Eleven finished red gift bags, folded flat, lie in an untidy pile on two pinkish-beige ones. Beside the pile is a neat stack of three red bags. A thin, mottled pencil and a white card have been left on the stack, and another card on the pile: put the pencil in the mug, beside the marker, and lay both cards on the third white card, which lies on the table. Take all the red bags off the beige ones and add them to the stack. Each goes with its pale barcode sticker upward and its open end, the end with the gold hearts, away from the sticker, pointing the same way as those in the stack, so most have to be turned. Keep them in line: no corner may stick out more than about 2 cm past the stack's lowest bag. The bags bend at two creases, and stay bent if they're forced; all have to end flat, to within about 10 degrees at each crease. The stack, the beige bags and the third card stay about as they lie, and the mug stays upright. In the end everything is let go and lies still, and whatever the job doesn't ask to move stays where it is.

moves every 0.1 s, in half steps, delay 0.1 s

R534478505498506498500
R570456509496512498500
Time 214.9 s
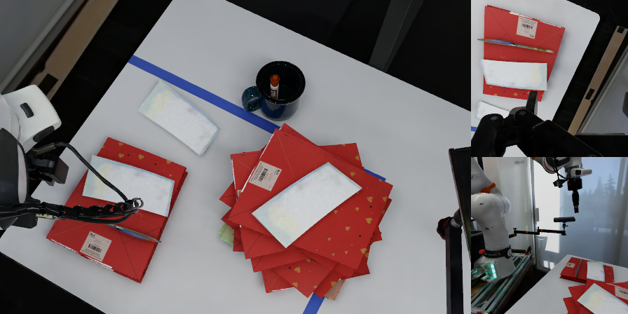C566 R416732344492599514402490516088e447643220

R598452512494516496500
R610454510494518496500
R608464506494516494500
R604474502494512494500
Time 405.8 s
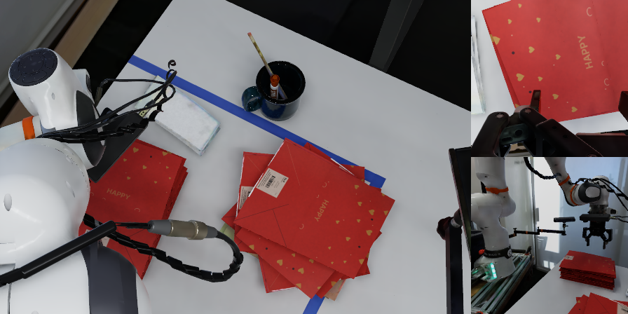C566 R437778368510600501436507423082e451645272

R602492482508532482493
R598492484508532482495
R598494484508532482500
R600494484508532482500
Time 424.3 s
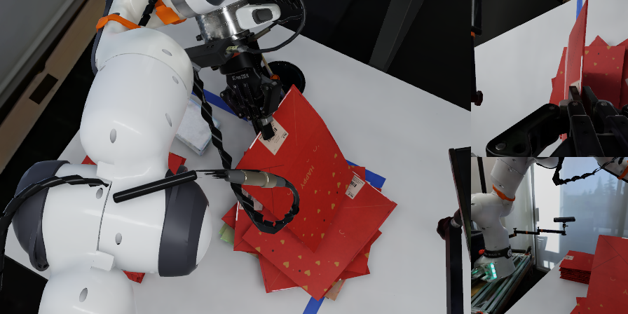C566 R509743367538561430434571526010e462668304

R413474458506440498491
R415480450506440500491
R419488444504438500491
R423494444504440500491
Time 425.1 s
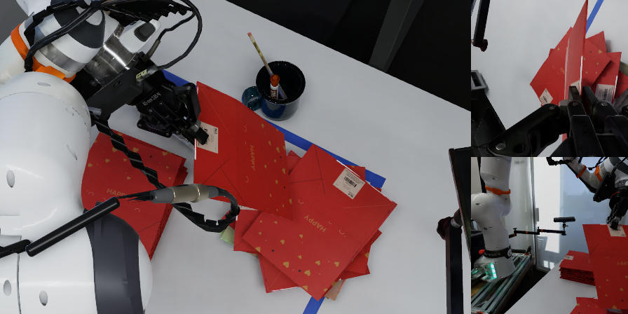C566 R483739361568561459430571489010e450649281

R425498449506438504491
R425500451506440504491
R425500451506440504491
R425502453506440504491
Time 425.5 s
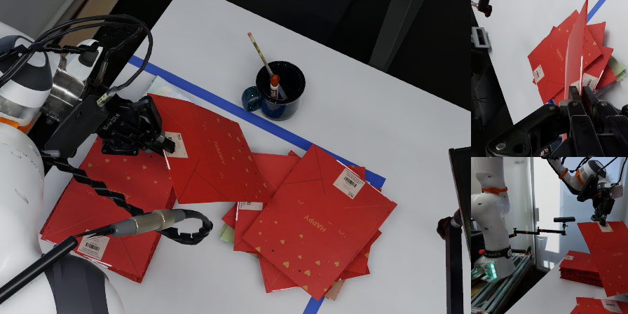C566 R470739357577561481436571469010e446643267

R425502455506440504491
R425502455506440504491
R425504457506440504491
R423504458504440506491
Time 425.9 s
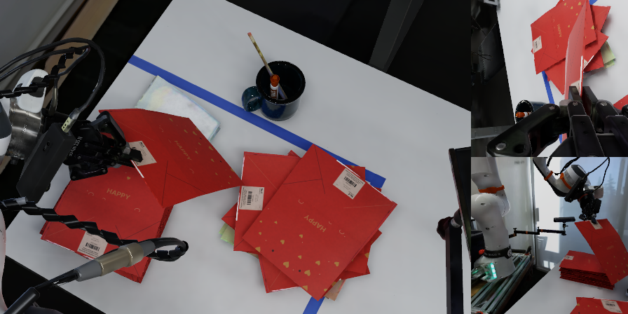C566 R457739353579562505447571453010e444640253

R423506458504440506491
R423508458504440506491
R433508461504446506491
R441510465504452506491
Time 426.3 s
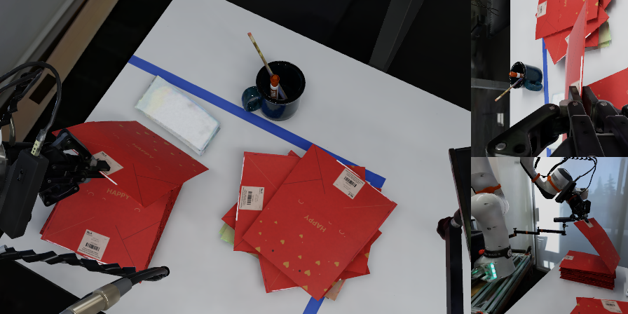C566 R444741350573562527463570439010e444640240

R459512471504462506491
R470514477504470506491
R484540480504480506491
R490566480504488506491
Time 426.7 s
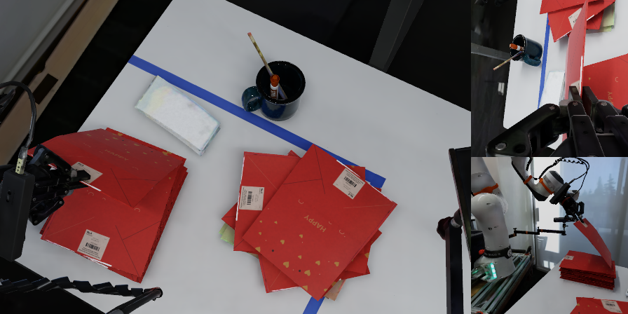C566 R437743347567562540474570434010e446640232

R494572482504492506491
R487580466504496508491
R481584454502498508491
R479570454504500508491
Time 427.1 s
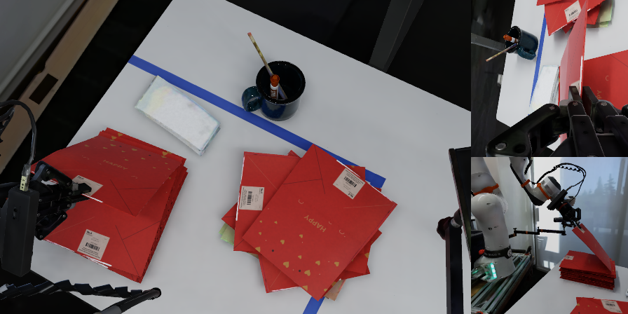C566 R436751344566562543479570432010e445640233

R479574452504500506491
R477578450504500506491
R479572456504502508491
R479580456502502508516
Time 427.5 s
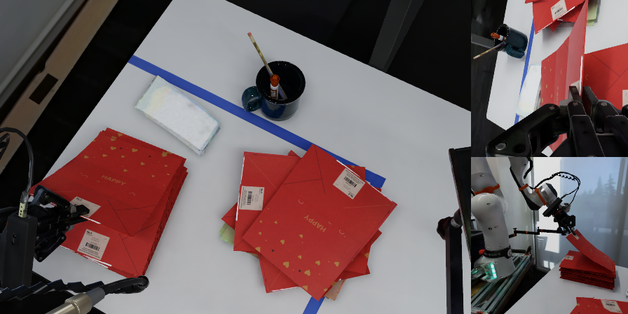C566 R434760337566561544480570432010e443640237

R479586456502502508516
R483570466502502508515
R490580478502502506513
R494588492502502506506
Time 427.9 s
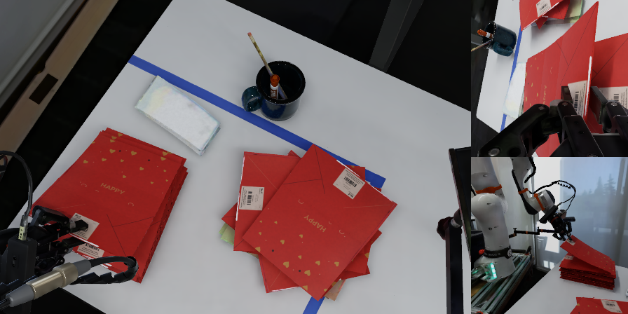C566 R432770333566561544481570432027e441640244

R496580498502502506500
R500578508500504506505
R504570520500506506505
R506548522502508506510
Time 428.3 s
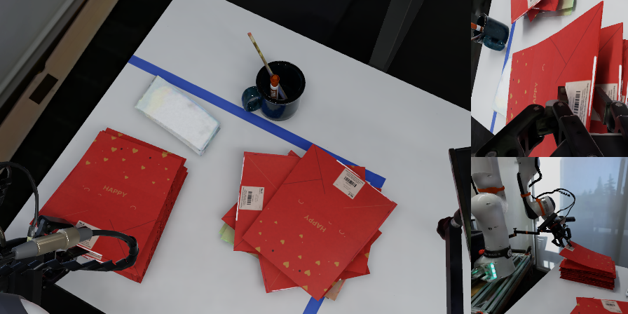C566 R432780333565560546483571431035e438641255

R506532516502508506506
R504516504502508506516
R500506494504506504512
R498498480504506504514
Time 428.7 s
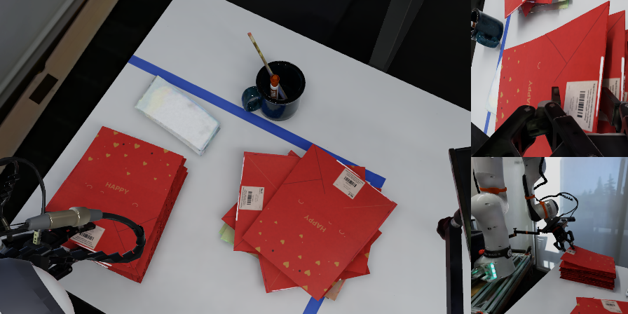C566 R432784335565561545482570431051e438643263

R493492466504506504505
R489474454504506504505
R487454442504506504500
R493412446504506504500
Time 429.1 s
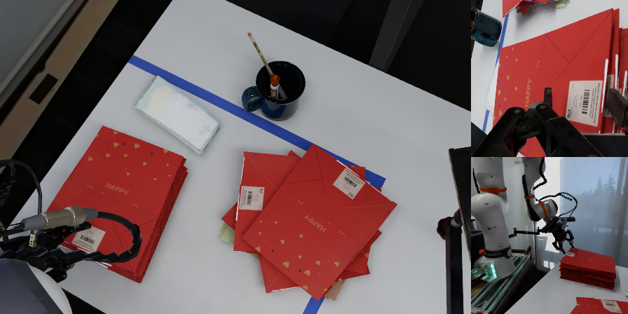C566 R430784333565562544481569430061e438643261

R499376452504504502500
R507392466506502502500
R511422474508500502500
R516460476506502504500
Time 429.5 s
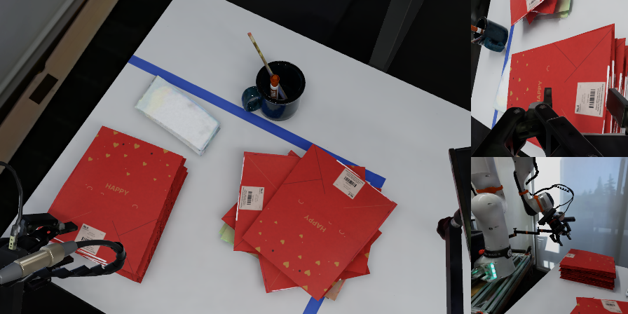C566 R427771330566561544481570431061e439640247

R516486476
R512496478498504504500
R508500480498504504500
R504498486
